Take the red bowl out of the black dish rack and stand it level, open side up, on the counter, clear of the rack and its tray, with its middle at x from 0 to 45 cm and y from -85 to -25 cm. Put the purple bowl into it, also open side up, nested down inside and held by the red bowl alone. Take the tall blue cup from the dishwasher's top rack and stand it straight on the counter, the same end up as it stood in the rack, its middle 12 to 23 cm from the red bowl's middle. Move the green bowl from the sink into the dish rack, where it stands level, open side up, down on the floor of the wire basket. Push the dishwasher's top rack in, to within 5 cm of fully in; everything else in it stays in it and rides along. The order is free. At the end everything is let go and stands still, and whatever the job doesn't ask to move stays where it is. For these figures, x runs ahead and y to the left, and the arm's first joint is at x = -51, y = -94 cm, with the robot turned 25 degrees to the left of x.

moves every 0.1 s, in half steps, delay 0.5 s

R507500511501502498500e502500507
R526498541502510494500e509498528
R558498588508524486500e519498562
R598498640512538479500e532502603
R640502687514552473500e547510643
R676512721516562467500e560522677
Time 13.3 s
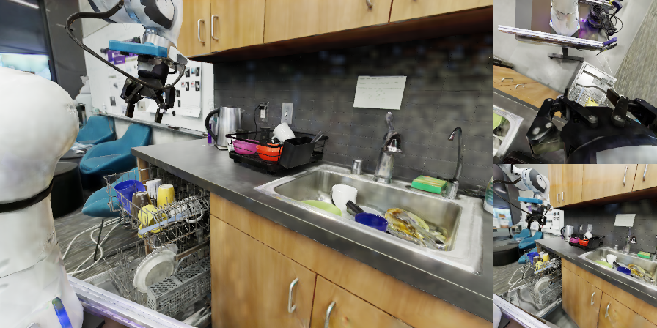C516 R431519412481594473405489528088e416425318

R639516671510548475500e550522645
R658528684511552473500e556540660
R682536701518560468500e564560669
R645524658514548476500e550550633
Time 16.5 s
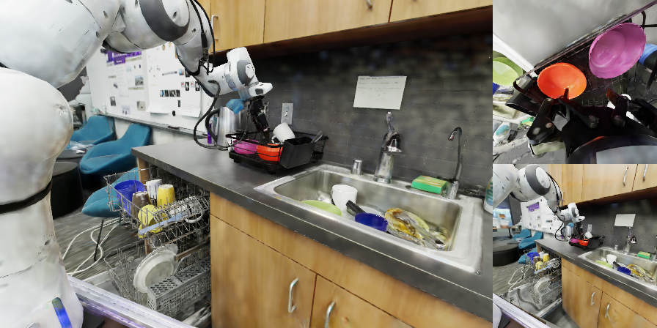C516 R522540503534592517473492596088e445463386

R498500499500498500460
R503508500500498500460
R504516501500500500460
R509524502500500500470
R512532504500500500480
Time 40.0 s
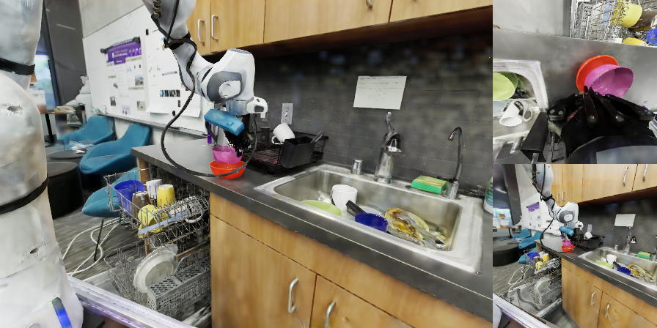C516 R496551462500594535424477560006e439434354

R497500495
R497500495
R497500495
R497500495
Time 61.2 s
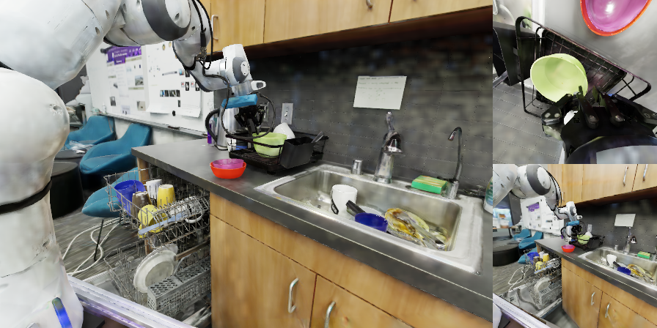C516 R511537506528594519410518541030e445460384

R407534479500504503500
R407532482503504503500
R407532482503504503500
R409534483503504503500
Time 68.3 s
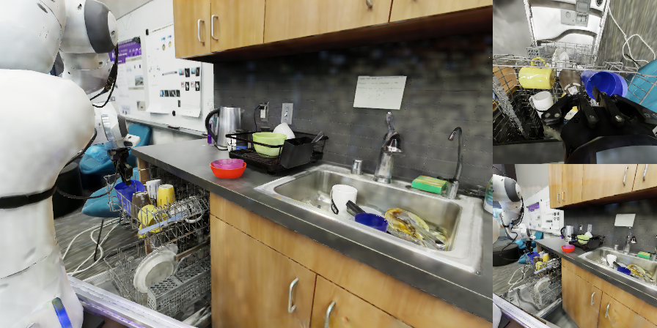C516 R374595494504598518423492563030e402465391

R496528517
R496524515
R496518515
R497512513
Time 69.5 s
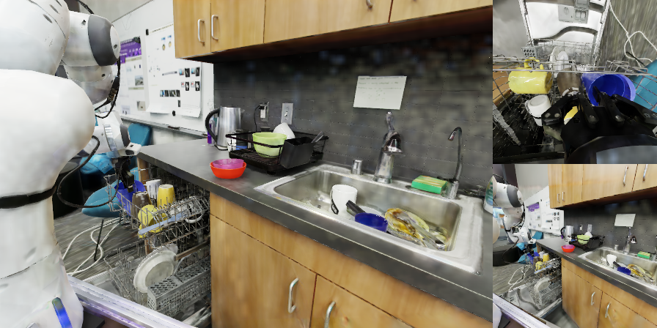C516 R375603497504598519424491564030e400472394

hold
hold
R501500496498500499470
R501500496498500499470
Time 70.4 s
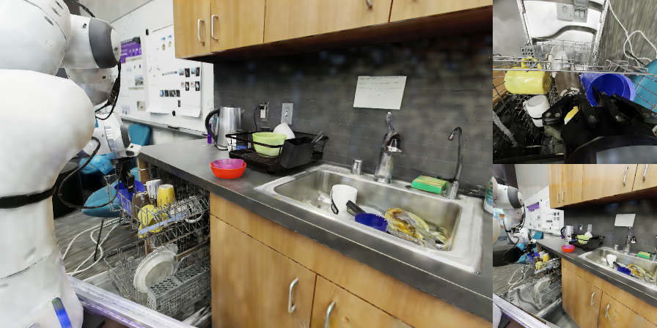C516 R374604498504598519424491564022e400473394

R503498497
R503498497
hold
hold
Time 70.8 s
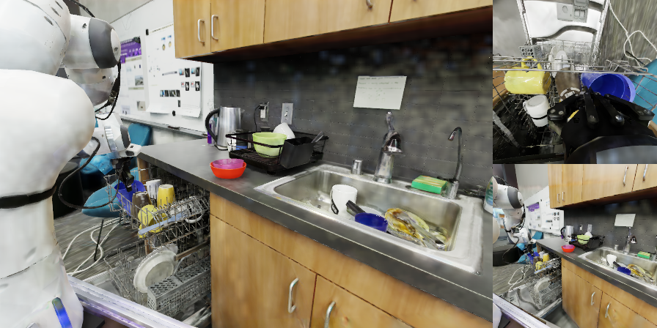C516 R374604497504598519424491564004e400473394

hold
R500486497
R498472496
R496428492
R492388491
R490354487
R488338477
R488336467
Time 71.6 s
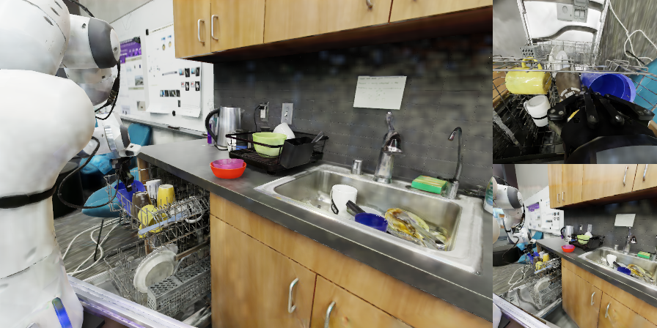C516 R374603497505598519424491565004e400472394

R487342462
R500364462498498506496
R512386463497496507496
R534412468495496509496
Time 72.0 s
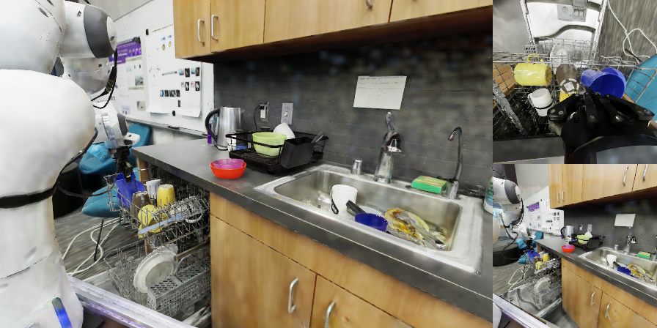C516 R374590499507598519425492565004e400466391

R551428472494494511496
R577430475494494511496
R594424476493492512496
R606418477493492512496
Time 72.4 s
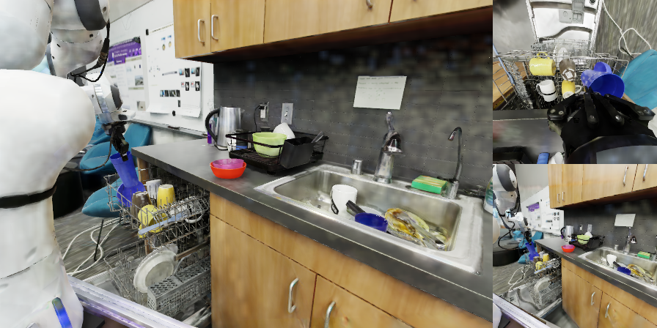C516 R373567498508598520425493566004e402454383

R608414477494492513496
R597426478494492513496
R584438478496492512496
R570452480497492513496
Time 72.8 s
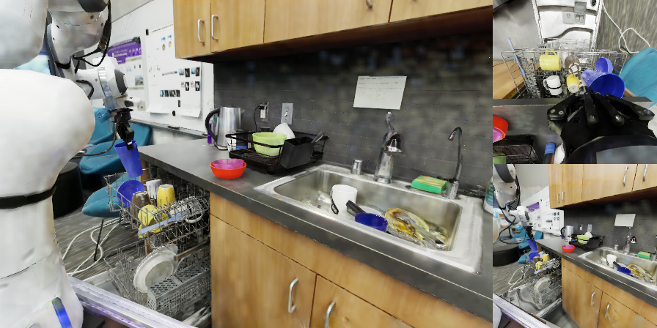C516 R383555496507598518426493567004e407447377

R568460483498492512496
R570466487498492512496
R574466488498492512496
R577470490498492512496
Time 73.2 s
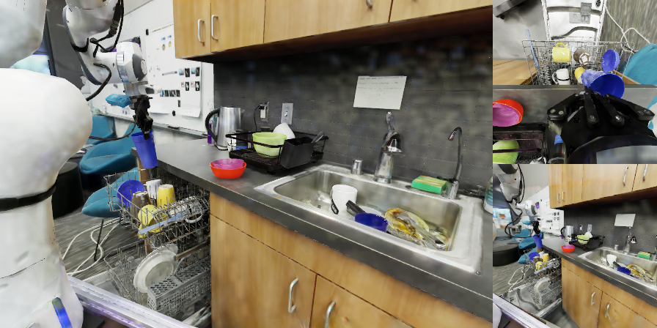C516 R401543495504599514427493568004e413443373

R582470494498492512496
R582470500500492510496
R583474502500492510496
R583476505500492510496
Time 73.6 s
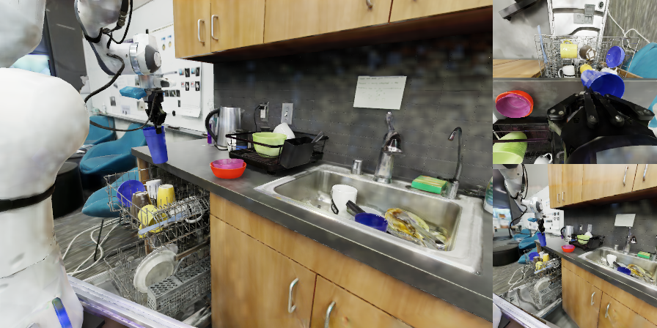C516 R416537493502599512427493568004e418440370

R585478507500492510496
R585484509501492511496
R587490513501492511496
R587498516501492511496
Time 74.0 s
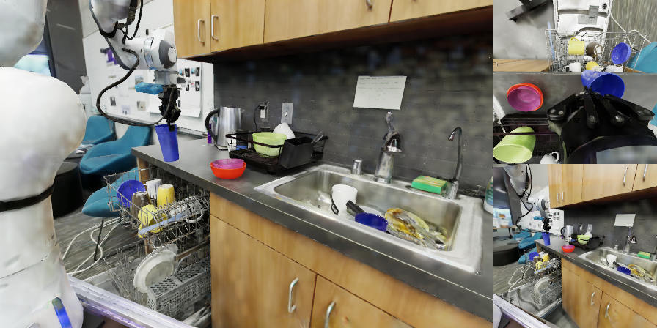C516 R428534492500600509427493568004e422440369

R582508520501492511496
R569516522502492510496
R555518524502494510496
R534514525504494508496
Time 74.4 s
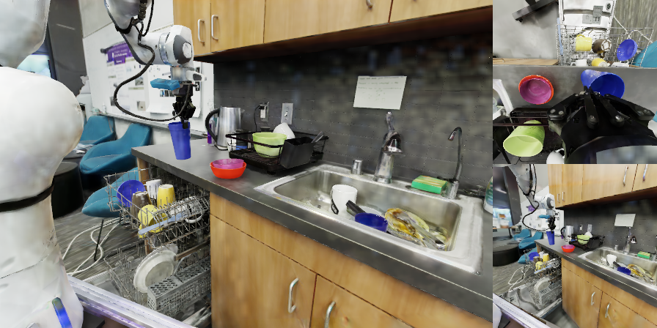C516 R444531489497600507427493568004e426440369

R517518524504492508496
R508522522505492507496
R504524521505492507496
R506522521505494507496
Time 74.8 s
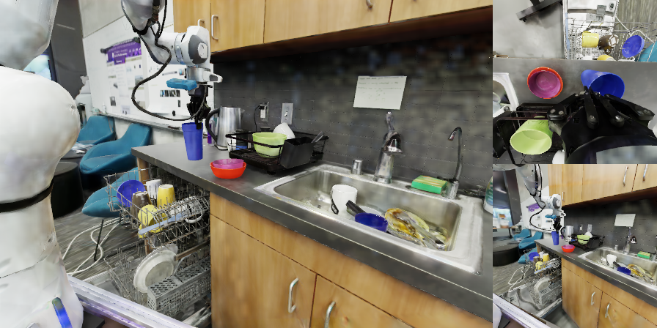C516 R455532489496600506427493568004e429442370

R506522521508494506496
R508520522508494506496
R508520525508494506496
R510520526509494505496
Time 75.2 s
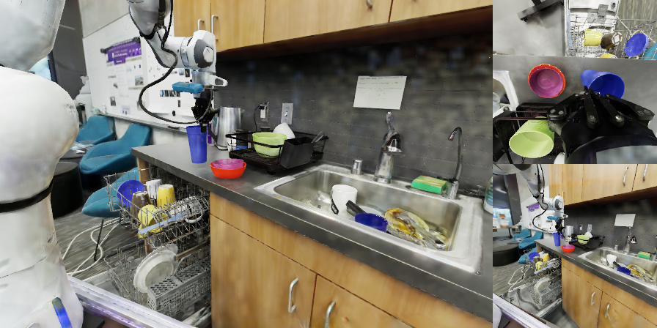C516 R459535489495600504427494568004e431443372

R509514528511494506496
R509508528512494504496
R506506528512494504496
R506506528512494504496
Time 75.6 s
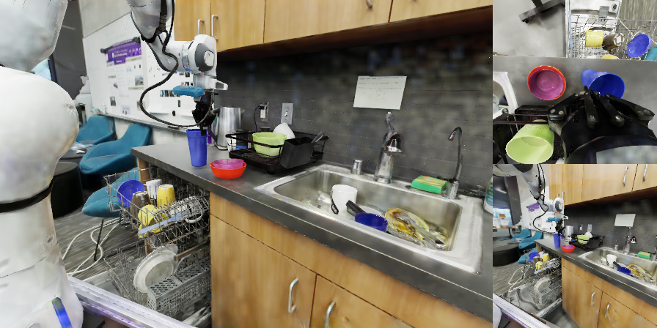C516 R459538488494600502427494568004e431444373

R504506527512494504496
R504506527511494506496
R505506519507496503496
R503504513505498504496
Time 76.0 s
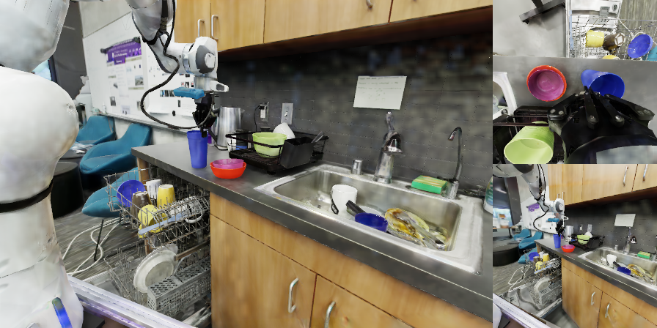C516 R459539488494600502427494568004e432445374

R500504510
R497502507
R496502505
R496502502
hold
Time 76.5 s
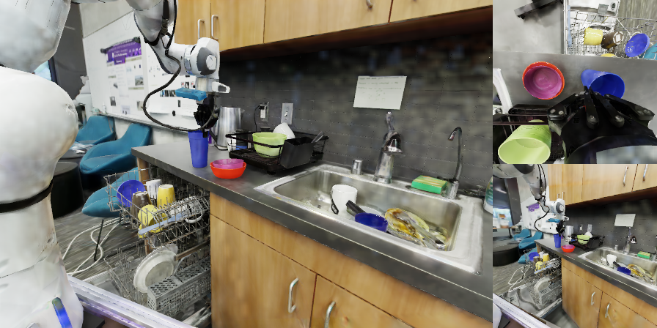C516 R460540491493600506426491566004e432445374

hold
hold
hold
R500502497498500499526
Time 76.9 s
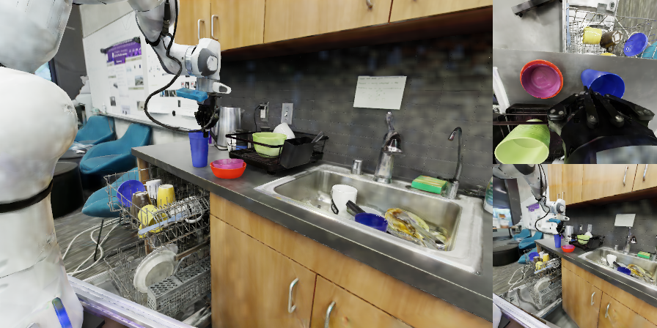C516 R460540492492599507425489566004e433446375

R500502497498500499526
R500502497498500499525
R501498498500500500515
R503492500501500498506
R503492500
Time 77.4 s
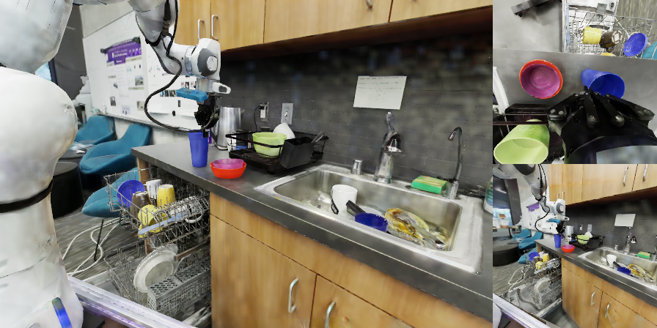C516 R460540492492599507425489566005e433446375

R501492498
R503494497
R503494497
R501494496
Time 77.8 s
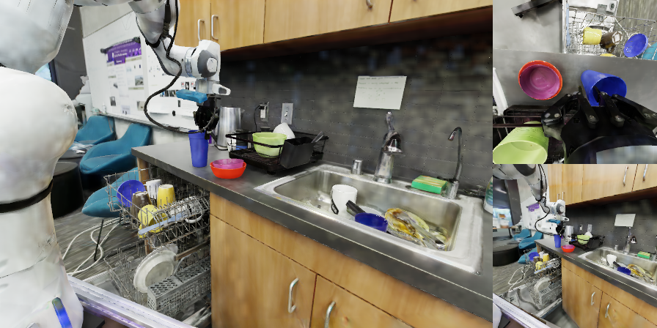C516 R460541492491599506425489565031e433446375

R501496496
R501498496
R501476493
R502456491
R483446476501500496500
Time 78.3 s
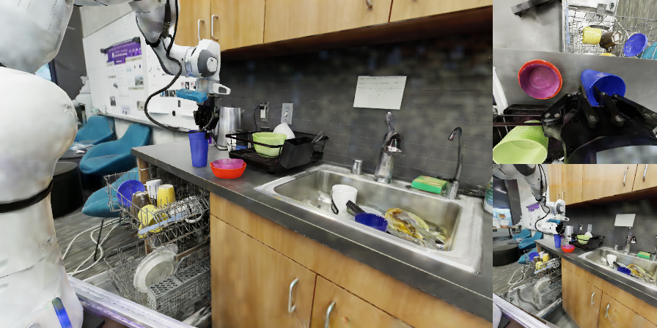C516 R460541492492599507425489565031e433446375

R465446461501500493500
R440472441500500490500
R421500429502502488500
R412522427504502485500
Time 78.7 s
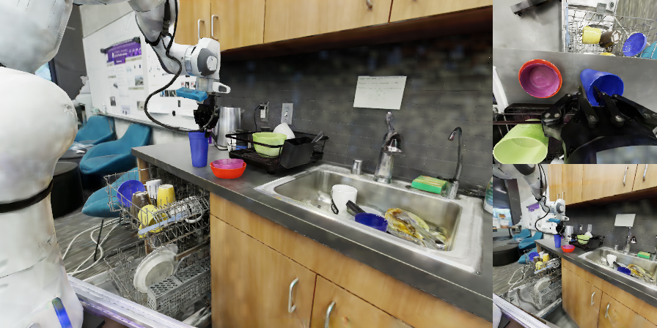C516 R460539493492599508425489565031e432445374

R415540427506502487500
R420548428506502487500
R426552430507502488500
R431556436508502486500
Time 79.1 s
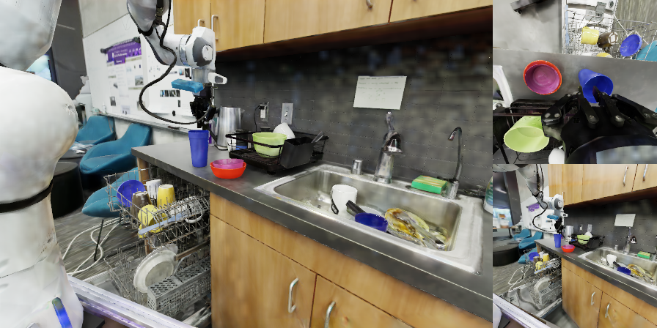C516 R456532490495599510424489564031e430441369

R432558440511502483500
R434560445511502483500
R435564447511502483500
R436566449510502485500
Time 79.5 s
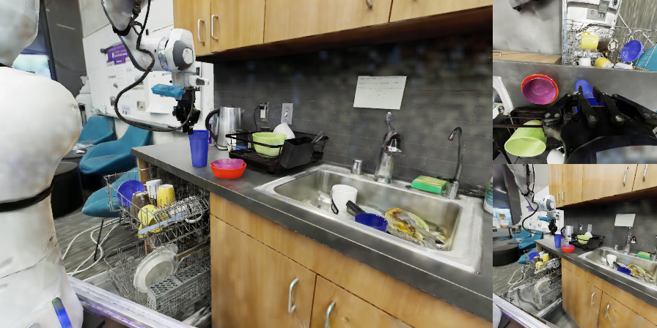C516 R444537483501599513423492563031e425435361

R438566453510502485500
R440566457511504486500
R441566458510504488500
R443568462510502488500
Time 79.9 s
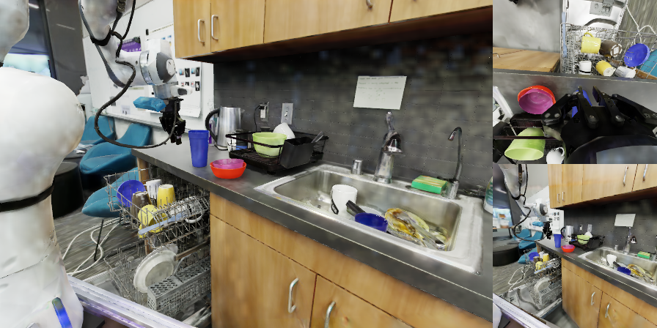C516 R434546476509598518422495563031e421433357

R447572467510502488500
R447576470510502488500
R447578473510502490500
R446580475510502490500
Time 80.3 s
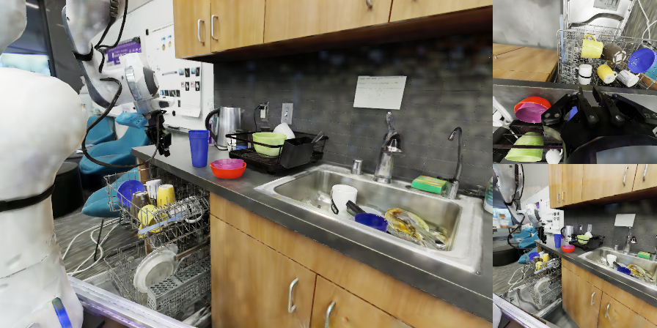C516 R423557470518596524422499562031e418433357

R446580477510504488500
R446580477510504488500
R447580480510502488500
R449580484511502486500
